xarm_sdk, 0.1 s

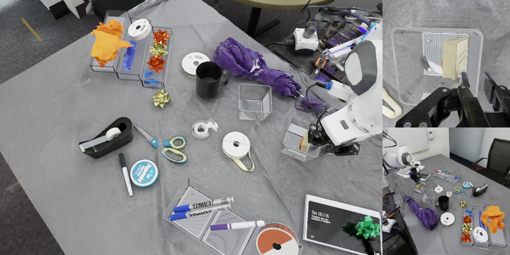R 437 68 64, 4 -10 -99, -38 92 -11, 25. Camera 902 52 777, -31 -34 -89, -74 67 0
arm.set_servo_cartesian([437.0, 67.6, 64.3, -173.7, 0.1, -157.7])
arm.set_gripper_position(239)

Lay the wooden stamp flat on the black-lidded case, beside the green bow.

arm.set_servo_cartesian([434.4, 63.6, 68.1, -173.1, 0.1, -157.6])
arm.set_gripper_position(235)
